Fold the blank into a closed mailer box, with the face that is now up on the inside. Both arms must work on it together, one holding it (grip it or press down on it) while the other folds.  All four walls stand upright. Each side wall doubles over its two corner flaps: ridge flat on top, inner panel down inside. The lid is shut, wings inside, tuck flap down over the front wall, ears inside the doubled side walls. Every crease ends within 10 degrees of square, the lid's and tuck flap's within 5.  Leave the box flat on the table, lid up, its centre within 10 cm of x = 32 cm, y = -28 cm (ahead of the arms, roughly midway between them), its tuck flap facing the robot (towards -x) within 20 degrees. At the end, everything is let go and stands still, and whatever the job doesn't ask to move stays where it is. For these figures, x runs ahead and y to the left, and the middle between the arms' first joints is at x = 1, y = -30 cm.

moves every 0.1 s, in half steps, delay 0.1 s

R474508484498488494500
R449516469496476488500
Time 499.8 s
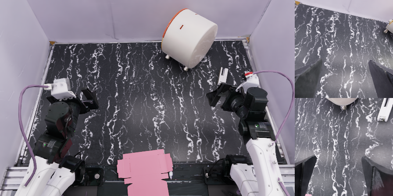C559 R569691366478539590593536507091 L436678361500515599597476504092

R440520464497472485500
R433526457496468481495
R437528456496470476495
R445528460496474476500
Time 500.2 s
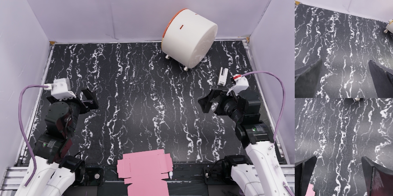C559 R559693360466541585592532522089 L436678361500515599597476504092

R444532458494472475500
R447532459497474475500
R451530461498476477500
R448530461497474475495
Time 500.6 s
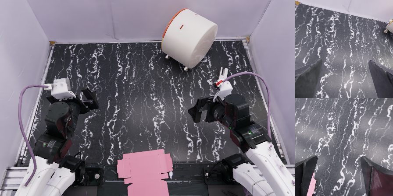C559 R547696353455546576589525538087 L436678361500515599597476504092

R449530462497474475495
R453528467497476475500
R447526466498474477500
R445520467501474477500
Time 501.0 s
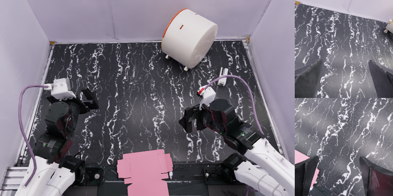C559 R537701346447553566583518552083 L436678361500515599597476504092

R446510472503476481500
R441506471503474481494
R436498474506472484494
R436486479508474487495
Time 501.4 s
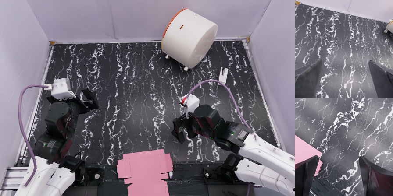C559 R529709339445563554576511565079 L436678361500515599597476504092

R428482477509472489500
R421480477510470490500
R423476481510472493500
R417476480508470494494
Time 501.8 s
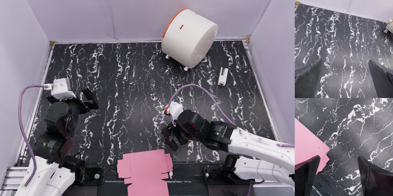C559 R520714332445572542565505576077 L436678361500515599597476504092

R414478477508468494494
R416478478508470497500
R410482473507466495500
R409484468504466495500
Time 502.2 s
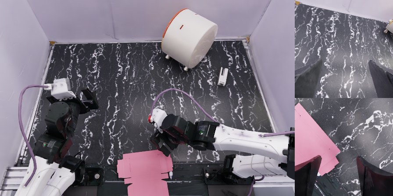C559 R511716327445577533552501585072 L436678361500515599597476504092

R411482470504466495500
R409486464501464494494
R411490460500462493495
R418490462500464493500
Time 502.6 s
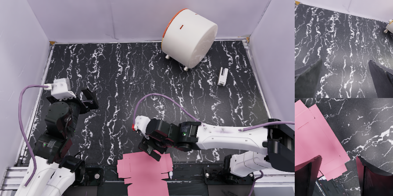C559 R499718322446581524539499592068 L436678361500515599597476504092

R419496457500462490500
R421500453498460487500
R427498456499462488500
R425500452498460487494
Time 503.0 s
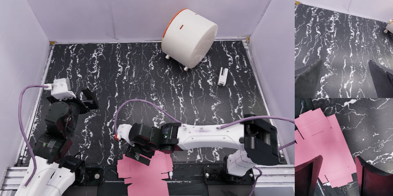C559 R488721316448585514523498597067 L436678361500515599597476504092

R432502452497462485494
R434500454497464485495
R453496464498472490500
R467496470499474491500
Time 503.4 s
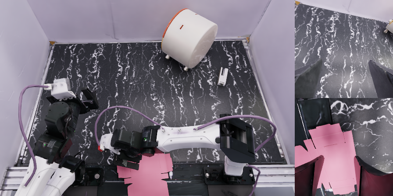C559 R477724310453588505507499600061 L436678361500515599597476504092

R473492475497478492500
R464490474498478494500
R466492472498480494500
R474492474498482494500
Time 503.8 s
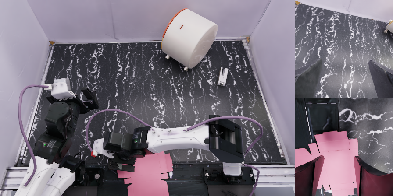C559 R472725308457590499498500600061 L436678361500515599597476504092

R478490476498484494500
R479490480498484497500
R479490480498484497500
R478490479498484497500
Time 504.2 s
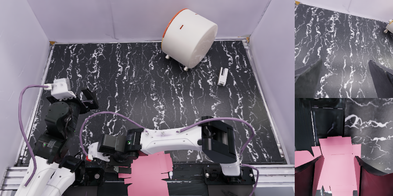C559 R470726306460591497494501600061 L436678361500515599597476504092

R482488481499488498500
R486486483499490498500
R491486487500492500500
R490484490498492501500
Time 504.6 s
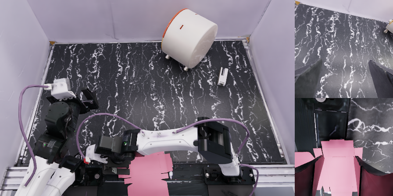C559 R469727305461592495491501600061 L436678361500515599597476504092

R490486490498494501500
R490486490498494501500
R491486491
R494492492
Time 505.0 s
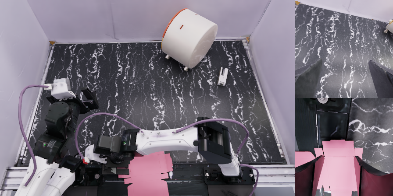C559 R468725304461592494489502599061 L436678361500515599597476504092

R499498496
hold
hold
hold
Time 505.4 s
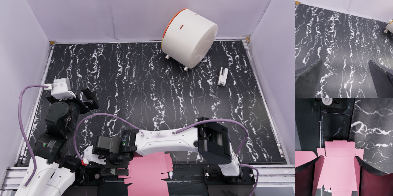C559 R468725303461592493488502599061 L436678361500515599597476504092

hold
hold
R496522501501500502531
R492538499501500502531
R492552499501500502523
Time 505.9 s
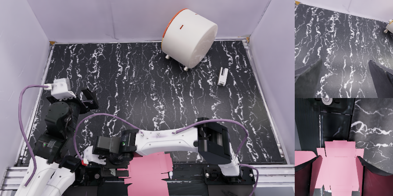C559 R467725303461592493487502599079 L436678361500515599597476504092

R496548498
R503548498
R504542499
R503538500
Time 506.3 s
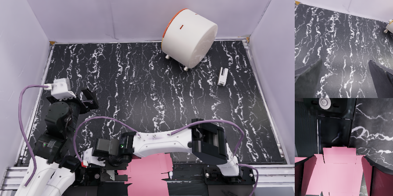C559 R466730303461592493487502599091 L436678361500515599597476504092

R506540501
R507538500
R509538499
R509538499
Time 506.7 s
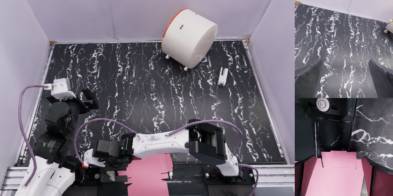C559 R465733303460592493487502599091 L436678361500515599597476504092

R507536500
R509534499
R510528500
R510524500
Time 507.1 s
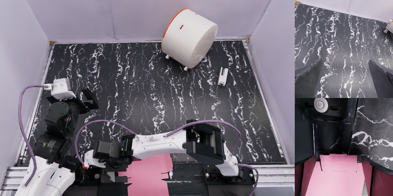C559 R465736303460592493487502599091 L436678361500515599597476504092

R510520500
R510520500
R512520499
R513520501
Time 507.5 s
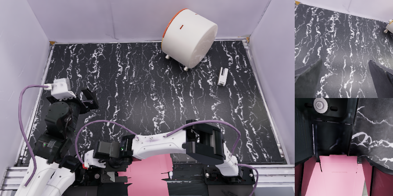C559 R465736303460591493487502599091 L436678361500515599597476504092

R512518499
R506510501
R506508501
R506508501
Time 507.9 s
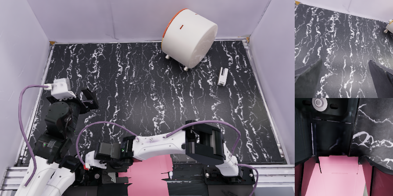C559 R466737303460591494487501599091 L436678361500515599597476504092

R508508501
R508508501
R508508501
R508508501499502496469
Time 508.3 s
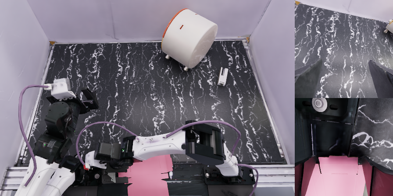C559 R465738303460591494487501599091 L436678361500515599597476504092

R508508501499502496469
R509506499498500497477
R510506498497500495492
R510506498497500495492
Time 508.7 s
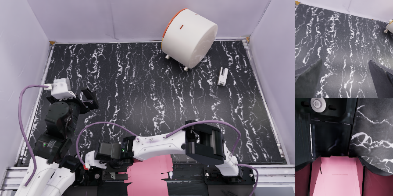C559 R465738303459591495487500599069 L436678361500515599597476504092

R510506498497500495492
R509506499
R510506498
R509506499
R510506498
R508506497
R510506498
R510506498
R509506499
R510506498
R509506499
R509482499
R510458498
R509460496
R506460498
R503460529497512500490
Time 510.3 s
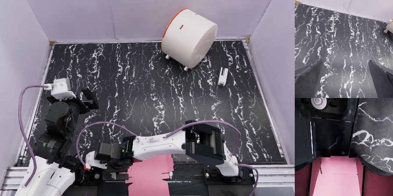C559 R467738303461592494487501599069 L436678361500515599597476504092

R504460561498522501490
R504460583500530503490
R508460606501540504490
R509462614501544504490
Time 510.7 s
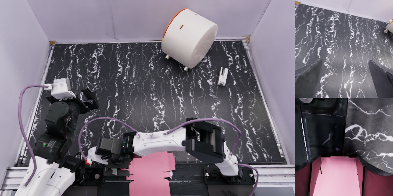C559 R468737308463593495493503600069 L436678361500515599597476504092

R506462606503542505490
R506462603503540505490
R506462603505540507490
R503462603505540507490
